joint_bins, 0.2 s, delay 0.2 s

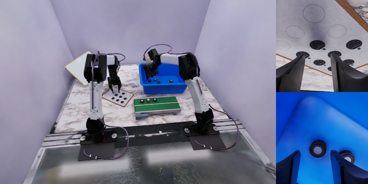R joints 25 134 113 -35 -3 -5, 504 -61 51, 47 29 -83, 51 -86 -1, 46. L joints -12 121 93 -63 0 -23, 356 218 39, -1 0 -100, 19 -98 -1, 40. Camera -386 112 710, 73 -6 -68, -8 -100 0

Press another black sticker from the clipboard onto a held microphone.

128 129 126 131 128 128 131 128 129 124 133 128 126 112
